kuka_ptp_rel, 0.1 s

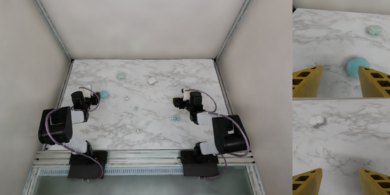R joints 9 81 22 24 -11 0, 349 -226 74, 78 29 -56, 28 -95 -11, 57. L joints 10 90 22 41 11 2, 385 328 80, 89 -7 -45, -4 -100 7, 56. Camera -167 -6 951, 51 -1 -86, -1 -100 1

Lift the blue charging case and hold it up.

R: PTP_REL {A1 1.83, A2 -0.45, A3 0.55, A4 -1.63, A5 -1.25, A6 0.22}
R: GRIP(56.6)
L: PTP_REL {A1 1.28, A2 0.19, A3 0.04, A4 -0.12, A5 2.52, A6 1.51}
L: GRIP(55.5)
